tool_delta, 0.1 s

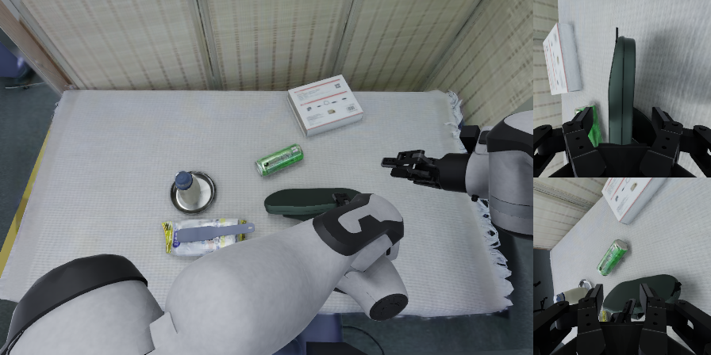R 295 620 275, -62 69 38, 68 71 -18, 42. L 194 768 220, -4 69 72, 9 72 -69, 65. Camera 869, 1 93 37, 100 -1 0

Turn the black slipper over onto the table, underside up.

R500500500500500500501 L500494461501500500499
